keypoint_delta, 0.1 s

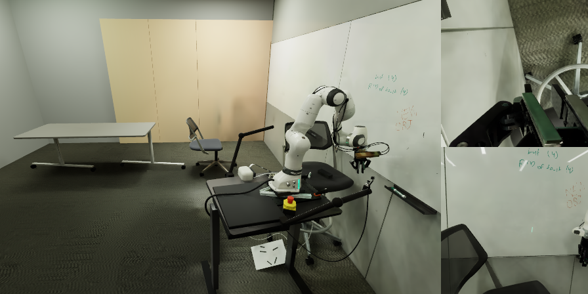R 1027 748 1481, 18 98 -5, -97 19 17, 24. Camera 824, 0 35 94, 100 0 0

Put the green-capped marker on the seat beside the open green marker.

R547471420518494512510501505
